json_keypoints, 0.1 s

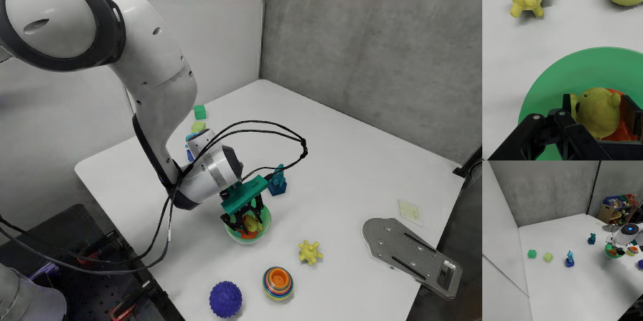R 538 -141 61, 14 -49 -86, -96 16 -24, 53. Camera 195 -399 750, 53 49 -69, 69 -72 2
{"arm": {"points": [521.5, -82.1, 164.6, 573.0, -146.5, 70.0, 503.0, -134.6, 52.1]}}

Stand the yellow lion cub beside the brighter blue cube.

{"arm": {"points": [520.4, -81.7, 165.9, 551.8, -142.6, 66.0, 520.7, -137.2, 58.3]}}
